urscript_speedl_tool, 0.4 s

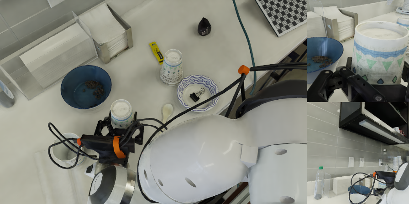R -91 766 344, 8 21 97, 100 -1 -9, 73. Camera 882, 0 89 45, 100 0 0

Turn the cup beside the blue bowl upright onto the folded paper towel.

speedl(in_tool([0.000, -0.001, 0.001, 0.00, -0.01, 1.68]), a=5)
rq_move(46)
